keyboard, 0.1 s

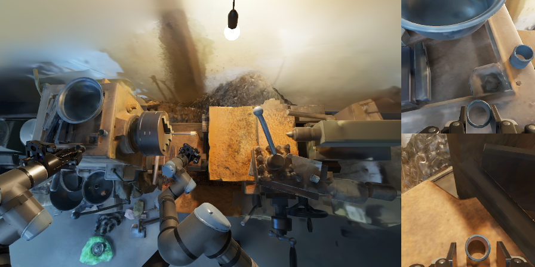R -172 1252 195, 33 84 44, 80 0 -60, 50. L -569 723 125, 11 84 53, 98 0 -20, 29. Camera 1051, -11 97 24, 99 11 0

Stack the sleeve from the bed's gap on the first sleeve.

R> x13 L> f2 x29
